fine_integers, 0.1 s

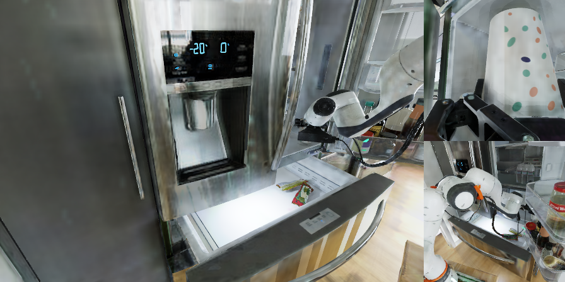R 634 -495 345, 39 -74 -55, 88 47 0, 82. Camera 268 547 747, 65 -63 -43, -70 -71 -2
63414,-49526,34496,11401,19000,-6162,8170

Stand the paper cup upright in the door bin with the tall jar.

60874,-43790,39694,11621,18871,-6319,8131
